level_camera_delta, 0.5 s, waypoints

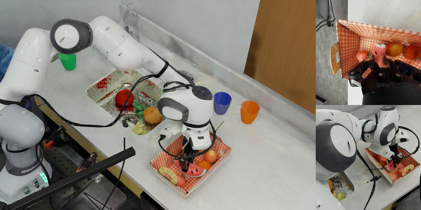R 108 1243 783, -10 98 -18, 52 20 83, 35. Camera 1288, 0 75 66, 100 0 0

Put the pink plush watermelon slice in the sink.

R484365517500501501465
